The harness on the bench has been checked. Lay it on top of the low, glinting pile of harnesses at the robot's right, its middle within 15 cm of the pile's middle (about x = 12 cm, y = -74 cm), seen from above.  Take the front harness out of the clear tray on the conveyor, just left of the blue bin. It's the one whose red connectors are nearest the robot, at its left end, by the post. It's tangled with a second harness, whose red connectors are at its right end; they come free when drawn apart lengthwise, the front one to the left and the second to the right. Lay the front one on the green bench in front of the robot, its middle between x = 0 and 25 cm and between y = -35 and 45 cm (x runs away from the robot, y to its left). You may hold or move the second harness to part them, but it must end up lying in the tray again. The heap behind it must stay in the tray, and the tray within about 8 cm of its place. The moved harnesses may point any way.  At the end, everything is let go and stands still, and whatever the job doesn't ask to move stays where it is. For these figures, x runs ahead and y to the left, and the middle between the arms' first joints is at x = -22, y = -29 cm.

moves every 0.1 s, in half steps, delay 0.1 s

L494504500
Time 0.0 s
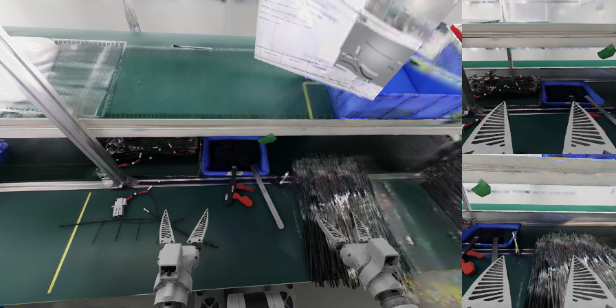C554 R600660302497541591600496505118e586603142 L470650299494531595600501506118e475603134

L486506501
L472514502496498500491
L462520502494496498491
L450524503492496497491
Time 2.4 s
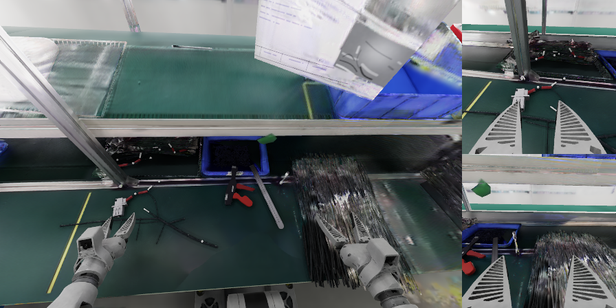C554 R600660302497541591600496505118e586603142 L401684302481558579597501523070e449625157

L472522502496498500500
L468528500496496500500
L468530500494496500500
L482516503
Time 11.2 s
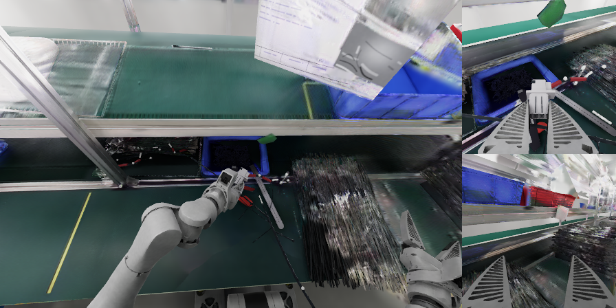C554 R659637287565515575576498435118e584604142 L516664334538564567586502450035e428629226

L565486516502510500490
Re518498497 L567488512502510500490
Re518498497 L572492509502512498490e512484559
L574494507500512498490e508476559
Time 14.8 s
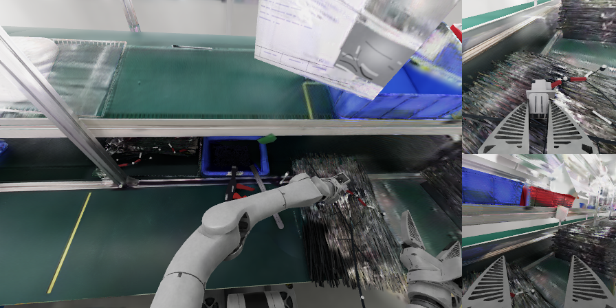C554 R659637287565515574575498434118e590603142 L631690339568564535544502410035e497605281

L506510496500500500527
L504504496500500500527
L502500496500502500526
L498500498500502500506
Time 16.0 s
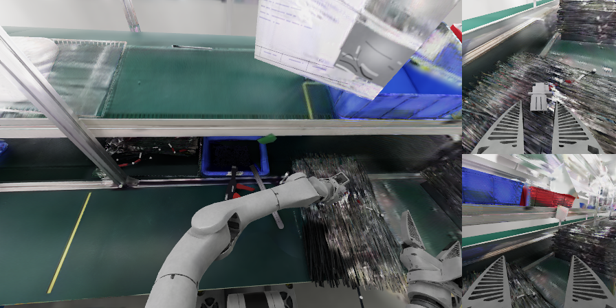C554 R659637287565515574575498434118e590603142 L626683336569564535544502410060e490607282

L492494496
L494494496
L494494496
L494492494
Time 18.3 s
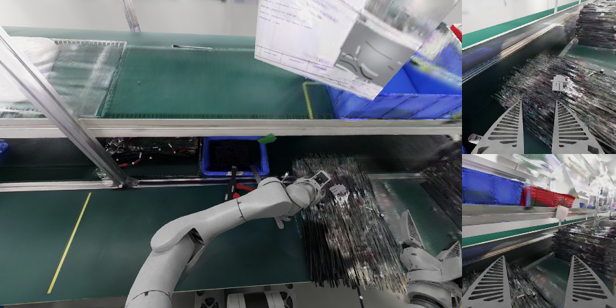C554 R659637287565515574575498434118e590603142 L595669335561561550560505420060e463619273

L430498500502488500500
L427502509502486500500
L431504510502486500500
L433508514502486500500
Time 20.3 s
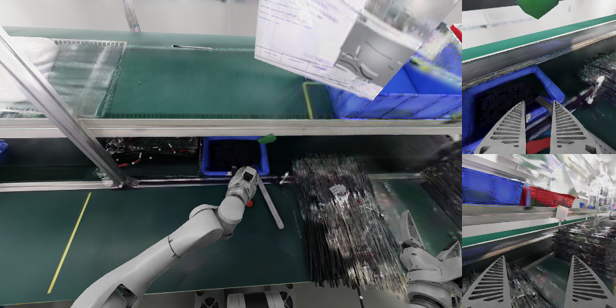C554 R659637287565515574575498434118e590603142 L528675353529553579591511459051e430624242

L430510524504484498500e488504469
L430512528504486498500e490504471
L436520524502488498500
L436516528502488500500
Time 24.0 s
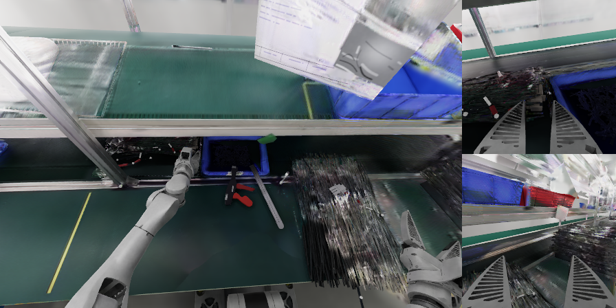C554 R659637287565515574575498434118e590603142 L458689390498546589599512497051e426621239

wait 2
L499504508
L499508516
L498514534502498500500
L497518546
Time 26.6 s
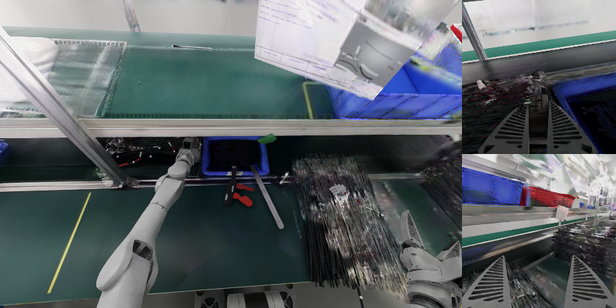C554 R659637287565515574575498434118e590603142 L457695410502544590599512492034e438620257

L501440488503500512490
L501446492503500510490e483502477
L501462492501500508490e491504483
L504490492
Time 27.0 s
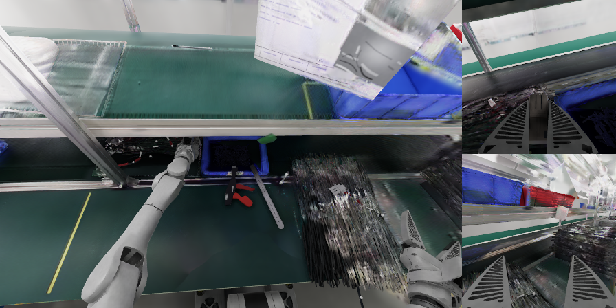C554 R659637287565515574575498434118e590603142 L458684409500541591598519491034e434620253

L500498496
L494500498
L494500500
L494500500
L494500500
L496500500
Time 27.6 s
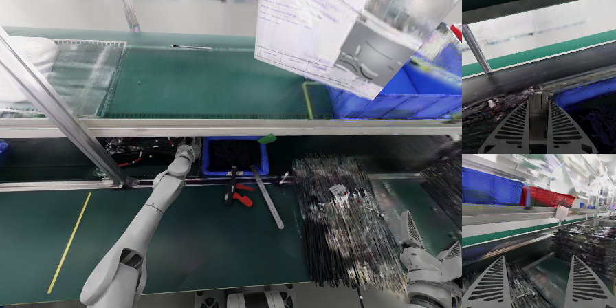C554 R659637287565515574575498434118e590603142 L458683408500541591598520491034e433620252

hold
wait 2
L512500497
L527498492
L553498485502500498490
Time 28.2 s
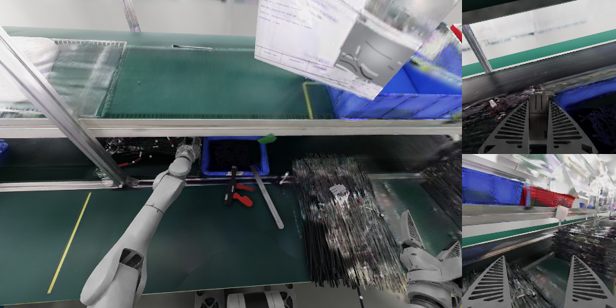C554 R659637287565515574575498434118e590603142 L460683408499541591598520492034e434621252

L571498480
L565500480
L567502480500504500490
L574502477
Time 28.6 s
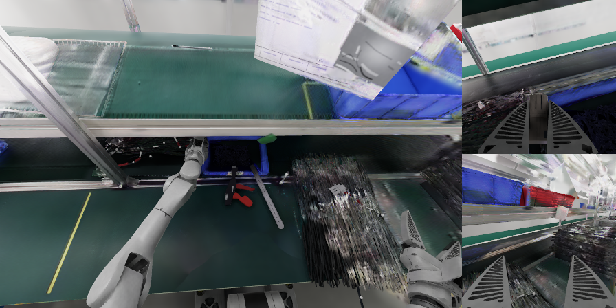C554 R659637287565515574575498434118e590603142 L470682405499540592598520492034e436624251

L576500477502502500490
L575500479e527530492
L578502477
L576500477500502498490
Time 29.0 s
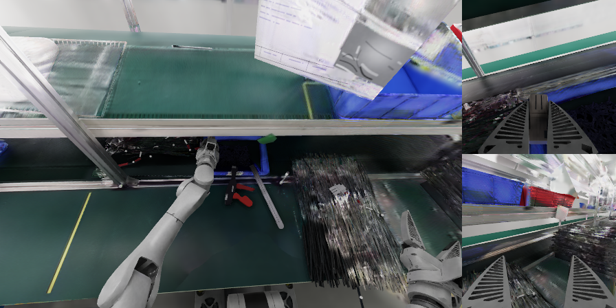C554 R659637287565515574575498434118e590603142 L485681400499539592597521492034e440628250

L574498471
L572498465502502498490
L562500468
L545502455
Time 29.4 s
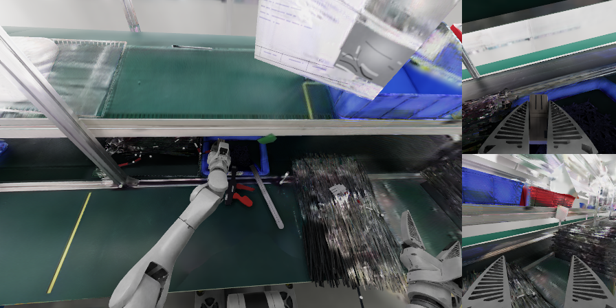C554 R659637287565515574575498434118e590603142 L496680396500538593598521492034e444632248

L534498438
L526502440498504498490
L518504437
L511504429e488518443
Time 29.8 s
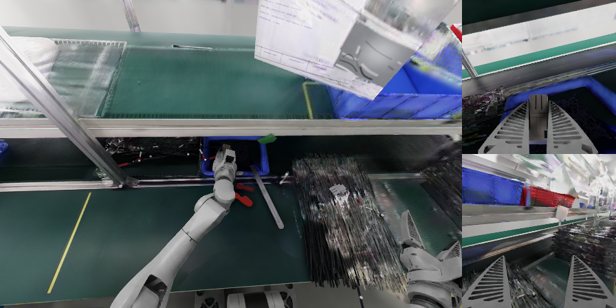C554 R659637287565515574575498434118e590603142 L501679384501537593598520491034e443635241

L513506427e490518441
L505512424496502498490
L497512424
L496516432
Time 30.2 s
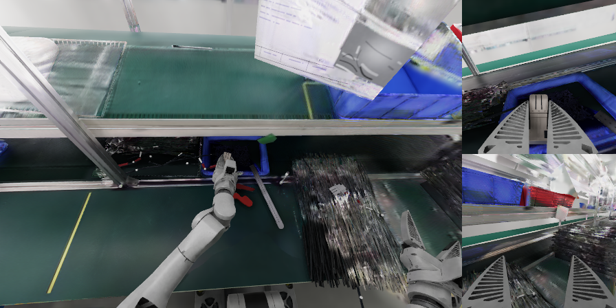C554 R659637287565515574575498434118e590603142 L502679372502538593598519490034e440637232

L486522437496502498490
L474524438
L476526440e476492436
L478530440498502496490e478490436
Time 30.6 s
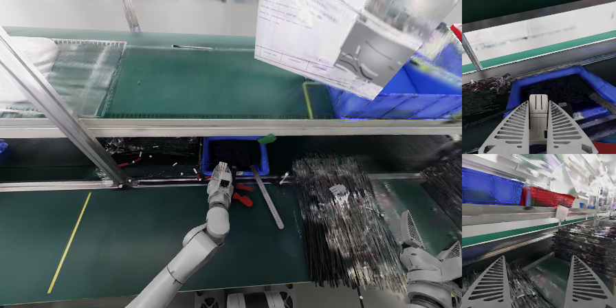C554 R659637287565515574575498434118e590603142 L497682360502539592598519490034e434635221

L474532438
L472532440
L472534442498502496490
L472536442
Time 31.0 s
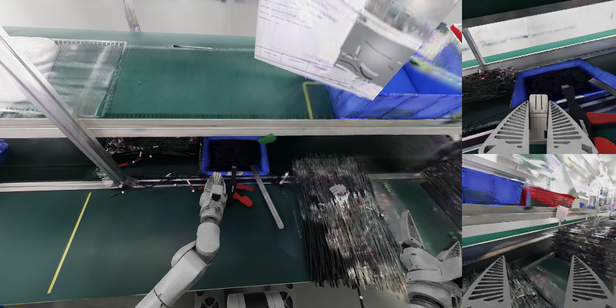C554 R659637287565515574575498434118e590603142 L491687349503539592598518489034e429632210

L475536446
L479548453
L481556457498500496490
L490548471
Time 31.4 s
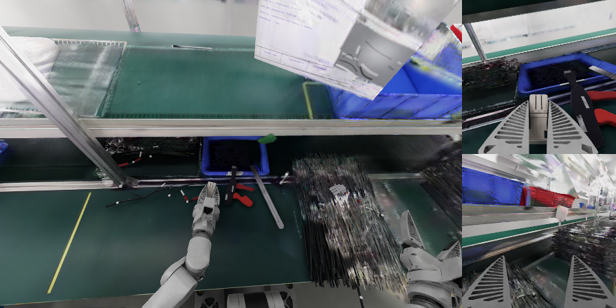C554 R659637287565515574575498434118e590603142 L485695340504539592598516489034e426628203

L499532486
L504514494500502498516
L506504496500502498516e507506490
L506500496500500500515e507506490
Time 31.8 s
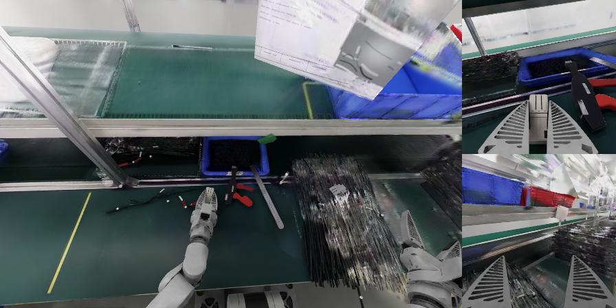C554 R659637287565515574575498434118e590603142 L483700337504540592598515489040e426628200

L504504494500500500505
L505492486
L505482480
L500458468
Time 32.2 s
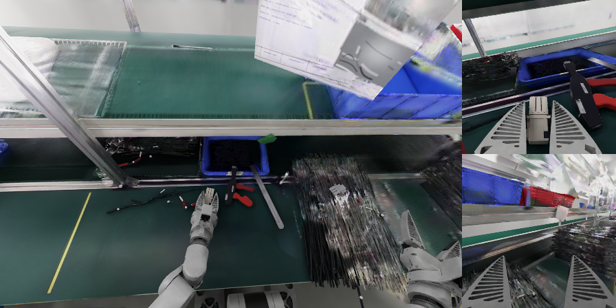C554 R659637287565515574575498434118e590603142 L484699336504539592598516489048e426628198

L499448456
L503462458
L502478466
L501492480
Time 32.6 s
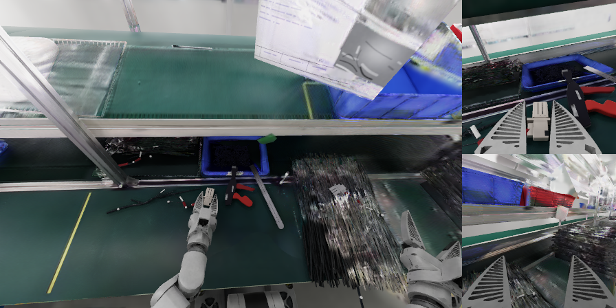C554 R659637287565515574575498434118e590603142 L483689330504539592598516489048e422622194

L503500490
L500504496
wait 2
L492498501498498502500
L486496505496498506500
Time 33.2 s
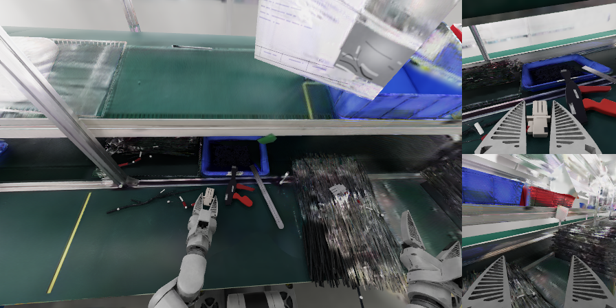C554 R659637287565515574575498434118e590603142 L483689328504540592598516489048e421620194

L473488512495498514495
L461482520495498520495
L448476525492498524493
L440474526490498527500
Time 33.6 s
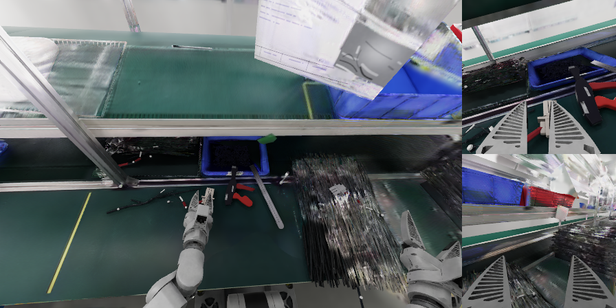C554 R659637287565515574575498434118e590603142 L476687330498544590596525490043e420618197

L438474528490498529500
L438474530490498529500
L436478534492498530500
L436482534492498530500e504510534
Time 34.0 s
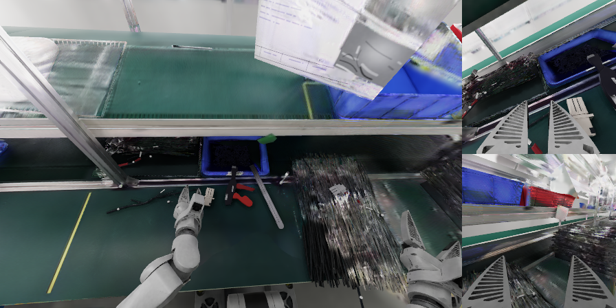C554 R659637287565515574575498434118e590603142 L464683335487549586590543489040e417616204

L434494532490498527500e508516535
L432500532490496527500
L430500534492496528495
L430498536492496528495
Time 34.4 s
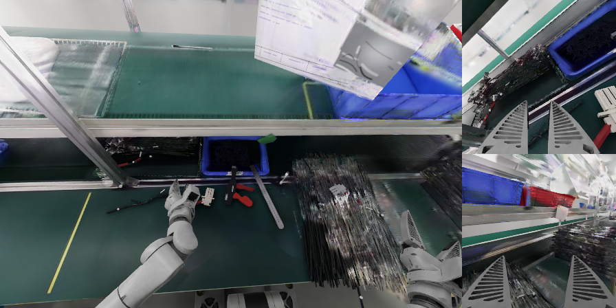C554 R659637287565515574575498434118e590603142 L449684341474552582578561486038e418617212

L426496535492496530500
L426494535492496530500
L425494537492496528500
L427494537492496528500
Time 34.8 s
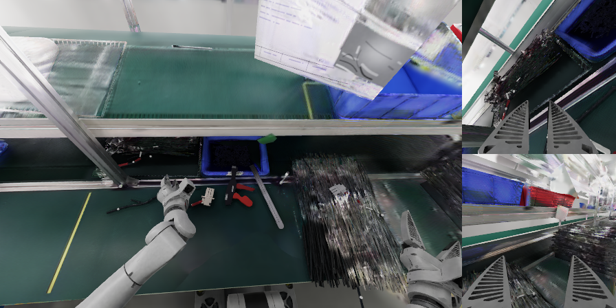C554 R659637287565515574575498434118e590603142 L437685346464551578567572484035e418616221

L428494535492498528500
L428494535492498528500
L426496535492496528500
L428496535494496526500
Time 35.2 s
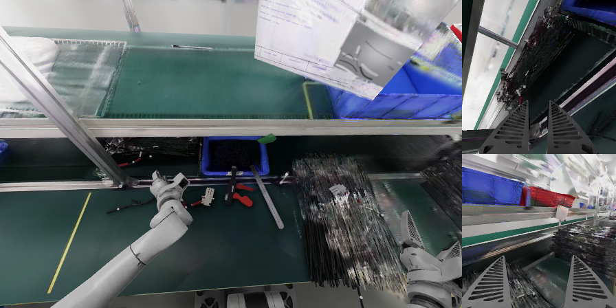C554 R659637287565515574575498434118e590603142 L423686352453548574552583479035e418613231

L432500536497496518500
L432506536497498512500e496468538
L440510534500500506500e494468528
L444502533
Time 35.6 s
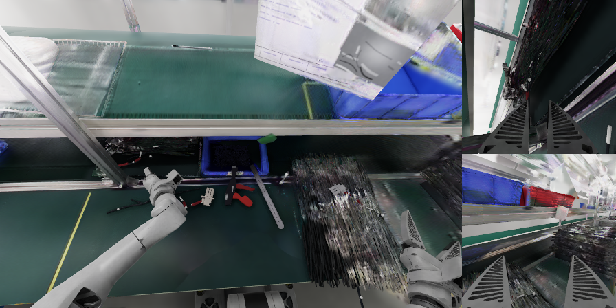C554 R659637287565515574575498434118e590603142 L410689357447545571542587476035e419610238

L458506525
L479504515
L483504511
L483508511
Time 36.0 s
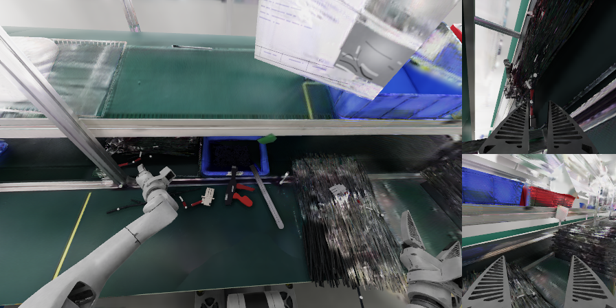C554 R659637287565515574575498434118e590603142 L403690361446544572542588477035e418607240

L481508511
L487504511
L489504509
L492504507
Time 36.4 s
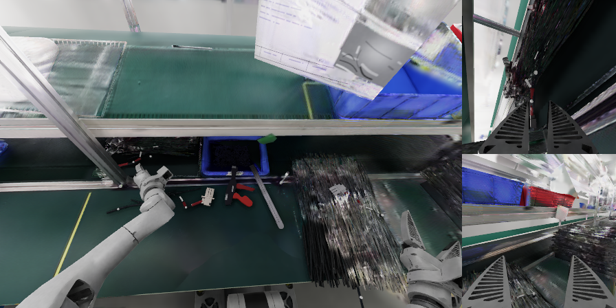C554 R659637287565515574575498434118e590603142 L399691362446544571542588477035e418606240

L494504508
L494504508e501492512
L491504509e501492512
L491494511
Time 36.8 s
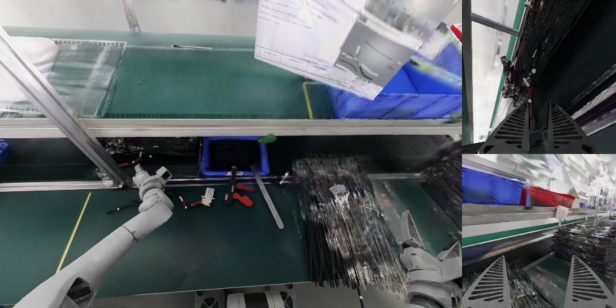C554 R659637287565515574575498434118e590603142 L398693363446545571542588477035e418606241

L498498506
hold
hold
hold
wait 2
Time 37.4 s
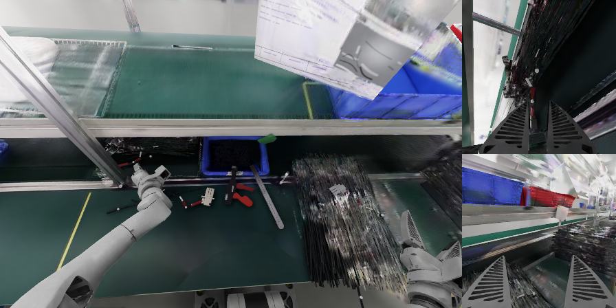C554 R659637287565515574575498434118e590603142 L397692364446544572542588477035e418605242

hold
L496502508500500500495
L489504513500500500495
L478506529
L469508540502498500500
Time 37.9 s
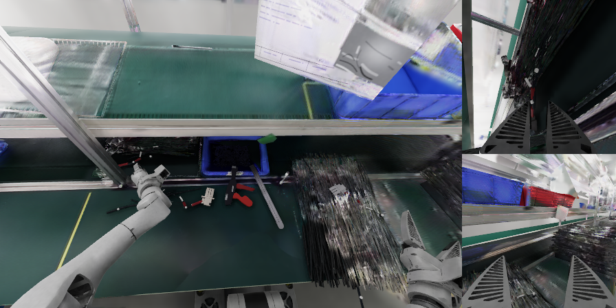C554 R659637287565515574575498434118e590603142 L395694365446544572542588477030e418605243

L465510546
L469514546
L473514540
L480512535
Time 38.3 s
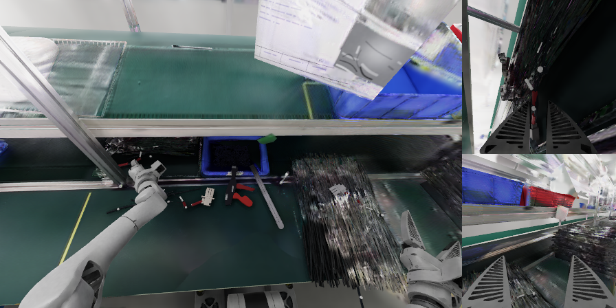C554 R659637287565515574575498434118e590603142 L388697373445544571542588478030e422607248

L488508525
L495504516
L499500508502500500469
L502500504502500500469
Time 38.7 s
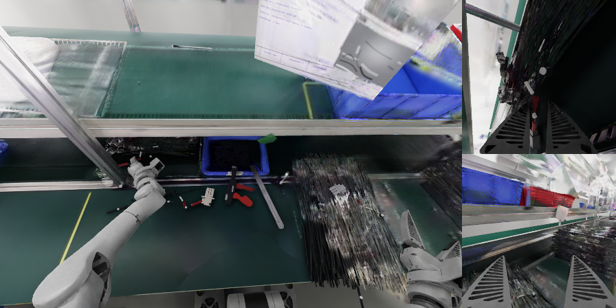C554 R659637287565515574575498434118e590603142 L386699377445544572542588478012e424608251

L502498502502500500489
L502500500500500500495
hold
hold
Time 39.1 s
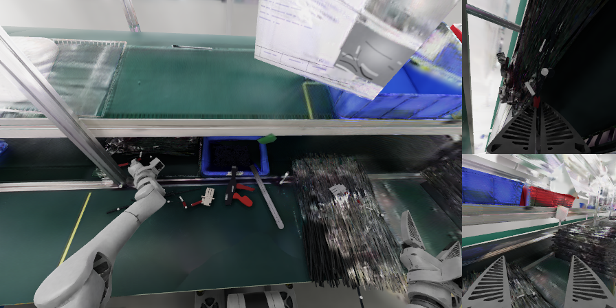C554 R659637287565515574575498434118e590603142 L386699377445543572541588479004e424607251

L502492500
L504486500
L508466503500502498496
L512450505
L519434509500504500496
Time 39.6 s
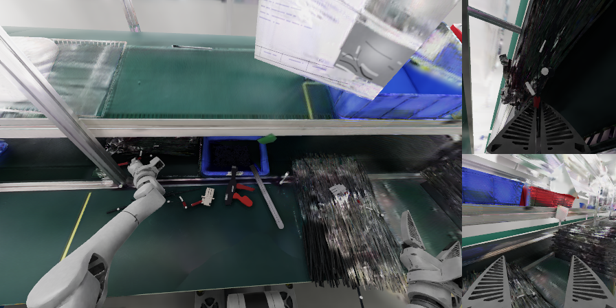C554 R659637287565515574575498434118e590603142 L387695378446544572542588478004e422606250

L523430510500506500496
L518440507502506500496
L510456503e489488487
L502480498
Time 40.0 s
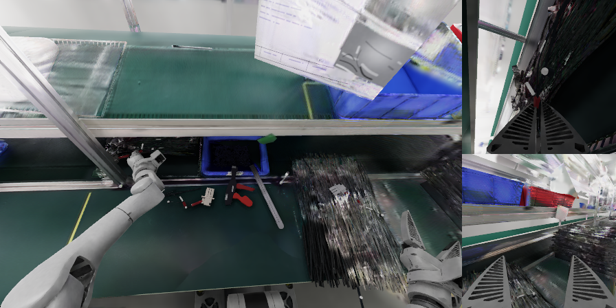C554 R659637287565515574575498434118e590603142 L392683380449543575541588477004e419600248

L498496496
L496500498
L496498500
L496498500
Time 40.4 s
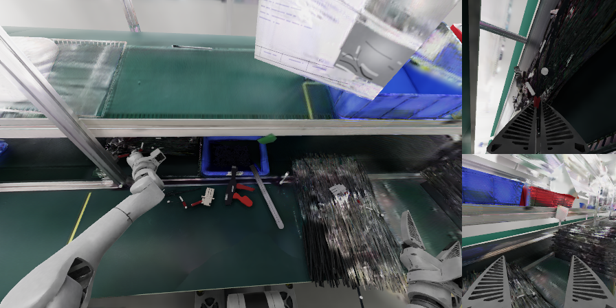C554 R659637287565515574575498434118e590603142 L393681379449543575541588477004e418600248

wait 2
L512496501500502500496
L526496502500504500497
L552494503500508500496
L570494502500510500496
L562496500500508500497
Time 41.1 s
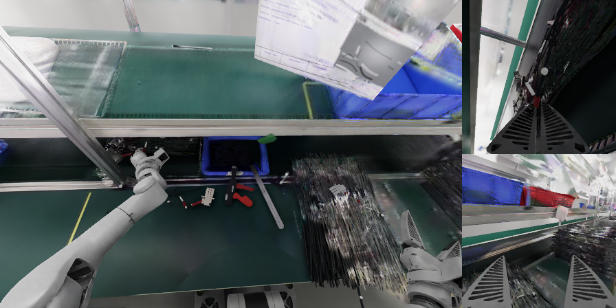C554 R659637287565515574575498434118e590603142 L401680380453543577540588475004e419600248

L562496500500508500497
L570496500500510502497
L574496503500510500497
L574494503500510500497
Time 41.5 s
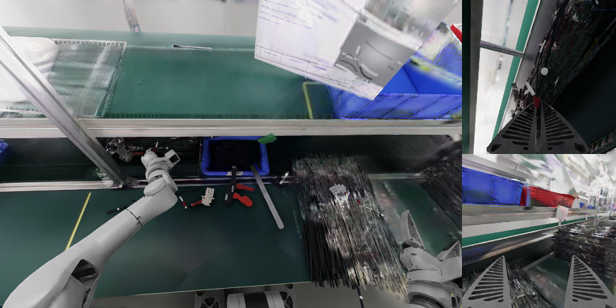C554 R659637287565515574575498434118e590603142 L414679380457544579538588472004e419602248

L576492503500510500497
L574492503500510500497
L572490495502510500496
L573490485502512500497
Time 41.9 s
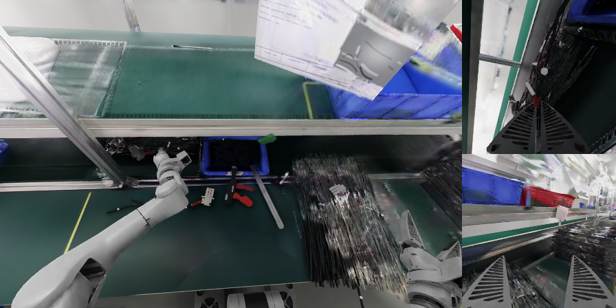C554 R659637287565515574575498434118e590603142 L426677380462543582537588470004e420603250

L553498483500510500497
L526500462500506500497
L516498437500506500497
L514506439498506500496
